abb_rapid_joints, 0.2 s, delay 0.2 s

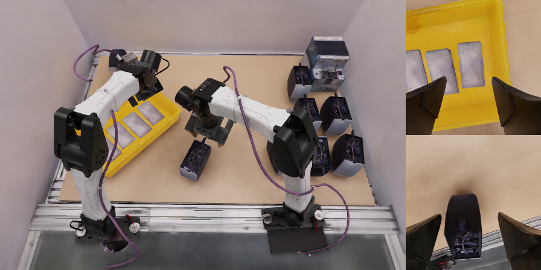R joints 47 112 98 -74 15 76, 261 -41 115, 20 -16 -97, -50 -87 4, 88. L joints -23 115 98 -47 -31 -49, 452 189 124, 54 34 -77, 55 -83 2, 70. Camera -117 -5 842, 47 -2 -88, -6 -100 -1
T_ROB_R: MoveAbsJ [46.5,111.9,98.5,-73.8,15.2,76.5], vmax, fine, tool0;
T_ROB_R: g_MoveTo 87.9;
T_ROB_L: MoveAbsJ [-22.8,114.7,98.0,-46.7,-31.0,-48.7], vmax, fine, tool0;
T_ROB_L: g_MoveTo 70.0;

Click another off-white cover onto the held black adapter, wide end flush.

T_ROB_R: MoveAbsJ [31.9,128.1,110.9,-83.2,-19.0,57.8], vmax, fine, tool0;
T_ROB_R: g_MoveTo 88.2;
T_ROB_L: MoveAbsJ [-23.9,119.3,92.4,-44.0,-30.7,-56.8], vmax, fine, tool0;
T_ROB_L: g_MoveTo 69.3;
